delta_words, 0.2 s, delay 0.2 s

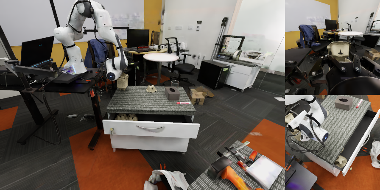R -213 374 1264, 9 12 99, 99 7 -10, 72. Camera 598, 0 47 88, 100 0 0

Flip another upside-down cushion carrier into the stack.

R right 7 down 9 near 2 cw 2 tipright 1 open 16
